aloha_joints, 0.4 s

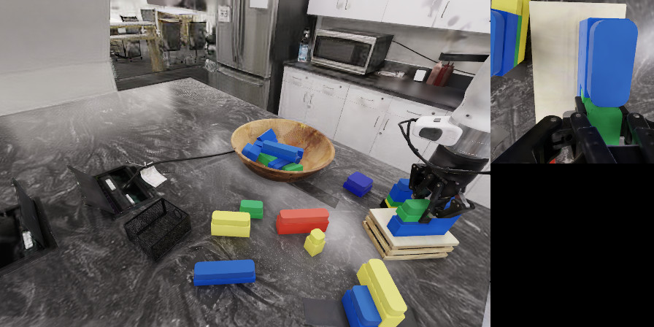R joints 11 -57 1 -169 1 112 -28, 250 54 123, 0 0 -100, -62 79 0, 32. Camera 386 580 496, 43 -69 -58, -83 -56 5
[0.197, -0.994, 0.011, -2.947, 0.017, 1.958, -0.486, 0.36]

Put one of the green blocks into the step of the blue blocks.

[0.198, -0.982, 0.011, -2.946, 0.018, 1.960, -0.485, 0.00]
